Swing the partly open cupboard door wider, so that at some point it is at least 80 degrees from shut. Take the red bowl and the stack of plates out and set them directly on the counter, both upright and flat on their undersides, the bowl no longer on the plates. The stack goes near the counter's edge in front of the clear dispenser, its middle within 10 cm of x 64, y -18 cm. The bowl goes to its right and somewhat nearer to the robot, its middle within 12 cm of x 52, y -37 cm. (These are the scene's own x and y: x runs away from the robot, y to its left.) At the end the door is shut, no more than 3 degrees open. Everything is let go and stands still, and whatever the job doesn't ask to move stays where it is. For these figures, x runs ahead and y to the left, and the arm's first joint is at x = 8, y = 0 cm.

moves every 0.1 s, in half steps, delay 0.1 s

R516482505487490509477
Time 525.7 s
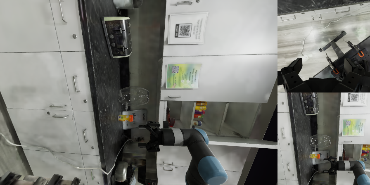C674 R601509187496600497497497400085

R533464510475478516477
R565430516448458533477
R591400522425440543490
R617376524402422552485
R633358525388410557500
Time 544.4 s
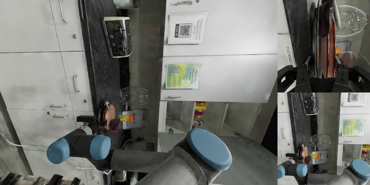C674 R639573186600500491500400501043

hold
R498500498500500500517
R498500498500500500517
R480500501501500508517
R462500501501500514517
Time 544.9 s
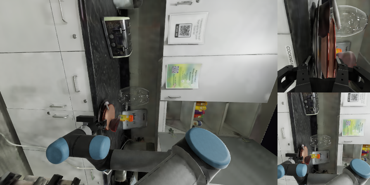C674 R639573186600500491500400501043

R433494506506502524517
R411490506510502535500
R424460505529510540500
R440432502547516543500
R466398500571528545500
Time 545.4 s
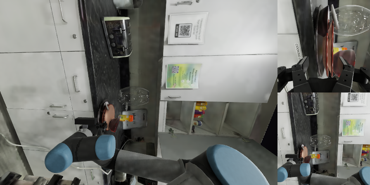C674 R630572187599514490513401495060

R484372497587538548500
R511364493603552545500
R533360490617568546500
R561372486626584540500
R585386482630600537500
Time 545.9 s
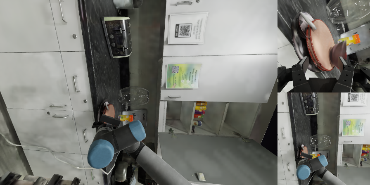C674 R629558188591539485529416454060

R604402479628612533500
R616414476626618531500
R614430478614612528500
R606442479601602525500
R575460483573574517500
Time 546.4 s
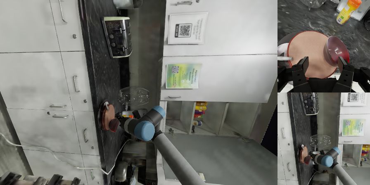C674 R643544186572566477502465406060

R547474487545548511500
R525486492526528506500
R510494495512514505500
R504496496506508502500
hold
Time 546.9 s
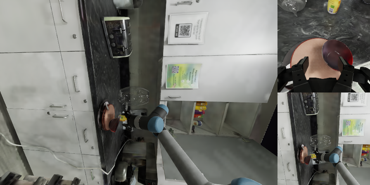C674 R651540184561576477478489403060

hold
hold
hold
hold
hold
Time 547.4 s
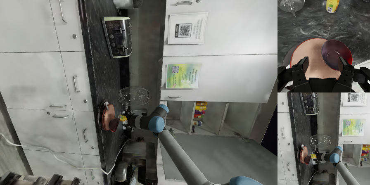C674 R651540184561576477477490403060

R514520495500498500476
R529540492500498500476
R543560485500498500476
R553576482
R553576480500500500484
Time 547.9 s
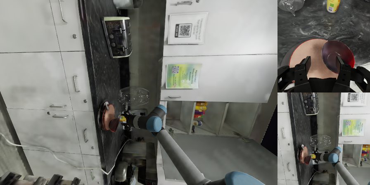C674 R654544183561576478477490403045

R551572481
R537554486
R525536492
R514520495
R506510498
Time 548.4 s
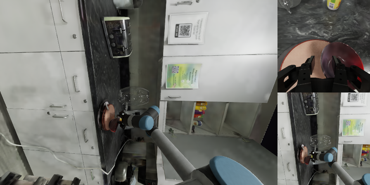C674 R661553181561576477477489403036

R504504498
hold
hold
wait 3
R498500500500500500464
R498500500500500500464
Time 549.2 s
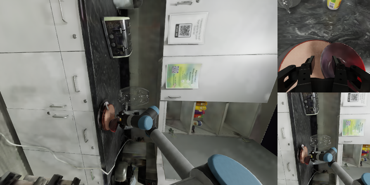C674 R661554180561576478477490403036

R498500500500500500464
hold
R498500500500500500472
R498500502500500500486
R500488498500500500492
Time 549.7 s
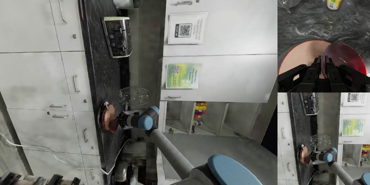C674 R661554180561576478477490403008

R500478494500500500492
R501468492500500500492
R503458490
R503454488
R505462490
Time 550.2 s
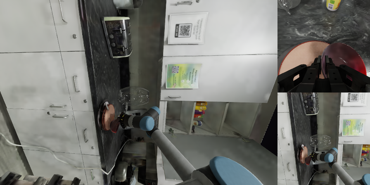C674 R661551179561576477477489403007

R505472492
R504482496
R504488498
R504492498
R502494500
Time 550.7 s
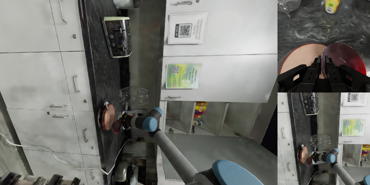C674 R661548178561576477477489403007

R502496500
hold
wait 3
R514502471
R530504442
R555504399
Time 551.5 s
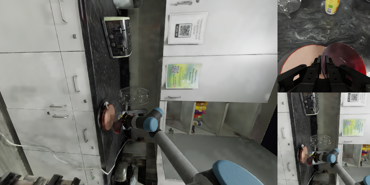C674 R663547177561576478477490403007

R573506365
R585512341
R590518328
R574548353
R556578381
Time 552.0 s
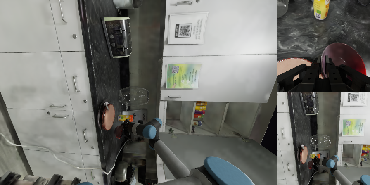C674 R673548158561576478477490403006

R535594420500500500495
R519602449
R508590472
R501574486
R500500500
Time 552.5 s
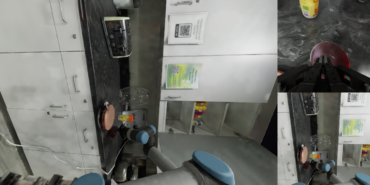C674 R679559146561576477477490403001

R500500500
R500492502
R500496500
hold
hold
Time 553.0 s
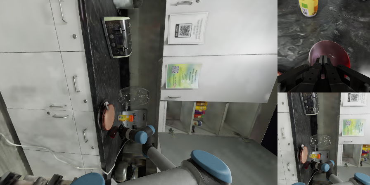C674 R679560146561576478477490403001

hold
R493478512500500500514
R486458523500500500509
R487464545500500500509
R490478565500500500509
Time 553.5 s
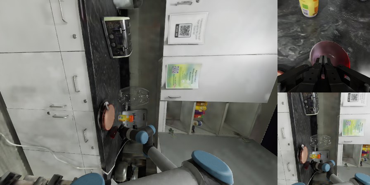C674 R678558147561576478477490403007

R494490558
R497498544
R498502526
R499502514
R499504508
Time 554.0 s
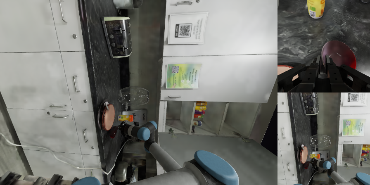C674 R678556154561576478477490403010

R498502504
hold
hold
hold
hold
R508512495500500500526
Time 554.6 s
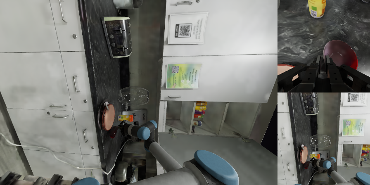C674 R678556154561576478477490403010

R517524491500500500526
R527536486500500500526
R535544482500500500526
R539546483500500500517
R541546483
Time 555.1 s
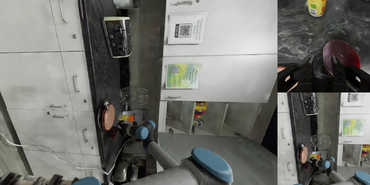C674 R681561153561576478477490403036

R531534486
R523524489
R515512493
R508506495
R506502496
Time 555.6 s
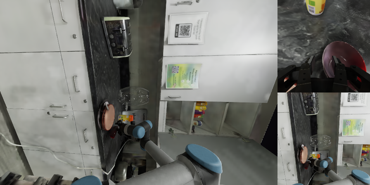C674 R684565152560576478477489403036

R504500496
R504500498
hold
hold
hold
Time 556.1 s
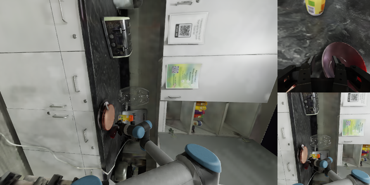C674 R685565151561576478477490403036

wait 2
R498500500500500500464
R498498500500500500464
R498500500500500500464
hold
R498500500500500500473
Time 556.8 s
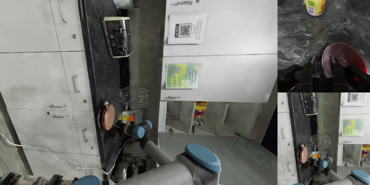C674 R685565151561576478477490403021

R498498500500500500486
R496492498500500500493
R496484496500500500493
R493472491500500500493
R491464489
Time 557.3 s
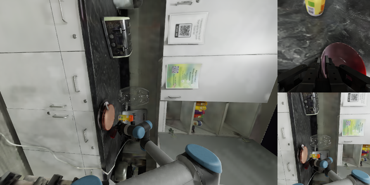C674 R684565151561576478477490403007

R491464489
R493472491
R496482494
R498490496
R498494498
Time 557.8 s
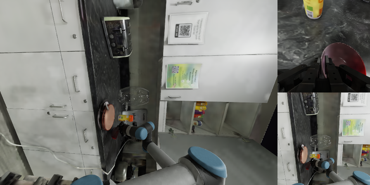C674 R683560150561576478477490403007

hold
hold
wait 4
R491504483
R480506465
R478516462
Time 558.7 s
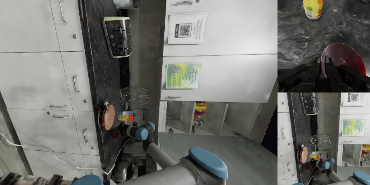C674 R683560149561576478477490403007

R480524465
R486530473
R491534481
R495526490
R498520494
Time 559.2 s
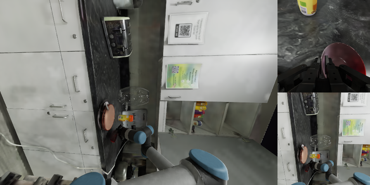C674 R680563144561576478477490403007

R500514498
R500510498
R500506500
R500506500
R500504500
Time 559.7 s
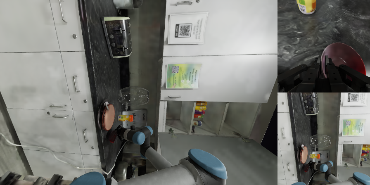C674 R680564144561576478477490403007

hold
hold
hold
R500500500500500500533
R500498500500500500533
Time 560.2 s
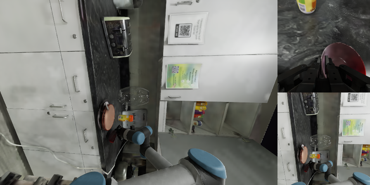C674 R680565144561576478477490403007

R500500500500500500533
R500500500500500500533
R488482505500500500527
R473466510500500500513
R445434514
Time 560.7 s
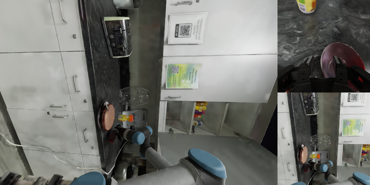C674 R680565144561576478477490403040

R419406517500498498500
R391400477503490492500
R372402435505484486500
R361414392507476480500
R355426362508472476500
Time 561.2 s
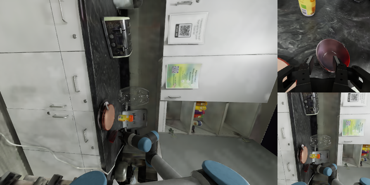C674 R667553142563575480480491402040

R358426346508468472500
R362420338508466470500
R376400339508466470500
R390380340506466468500
R414350348506466470500
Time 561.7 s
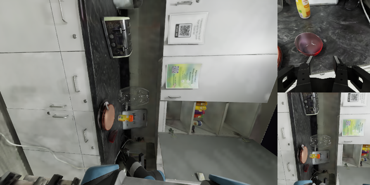C674 R644540116574568498499498400040

R434326351506468470500
R457304359504470472500
R473290364504472474500
R485284371504472476500
R492282377503472480500
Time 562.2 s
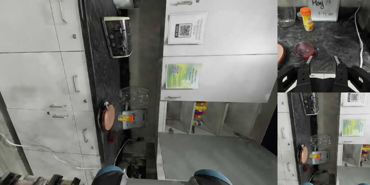C674 R636514095581557513516501401040

R497282396501476482500
R502282412501478486500
R508284442501484490500
R512286467501488492500
R512296497500494496500
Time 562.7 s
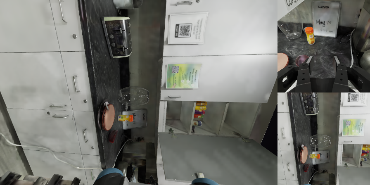C674 R636481082583551523527500404040

R512308523
R503356568500500498500
R495402610500502496500
R489442658500506494500
R489470692503510492500
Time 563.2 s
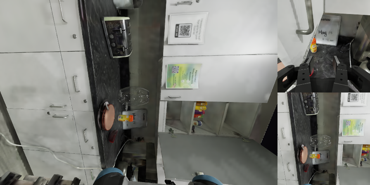C674 R637459089584549523527500404040

R498486716503512490500
R507494729503514488500
R519498718503512488500
R526500704503512490500
R536500685503510490500
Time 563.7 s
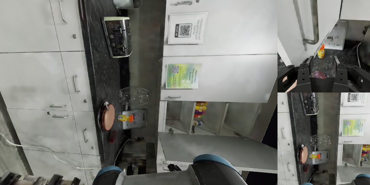C674 R638457118587545519521500402040

R543498671503510490500
R560494674501512488500
R578490684501514486500
R605484695501516482500
R628476707503518478500
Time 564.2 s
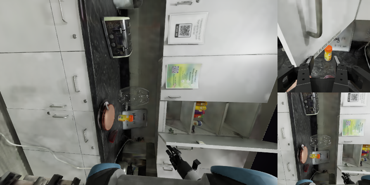C674 R644461144588545514516499401040

R652470711506518474500
R668470714508516474500
R681476703508516476500
R686482689505514480500
R692488663503514482500
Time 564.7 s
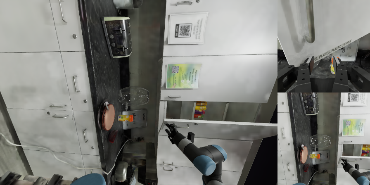C674 R666459169593537507508499400040

R699494644503514484500
R691496617503512486500
R680498596501512488500
R650498570501508490500
R625498552501508492500
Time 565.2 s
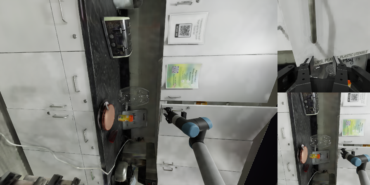C674 R695458189596529501501499400040

R594498536500506494500
R572498525500504494500
R547498517
R529498510
R516498507
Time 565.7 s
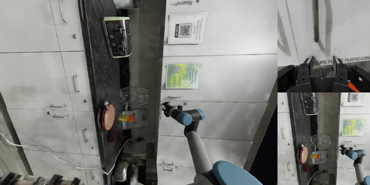C674 R709458194596527498498499400040

R508496507
R504496504
R502496504
R500496504
R500498504
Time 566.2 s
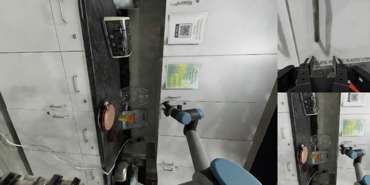C674 R710458195597526498498499400040

hold
R476500498500500500540
R450502495500500500540
R411506488500500500540
R379506484500500500540
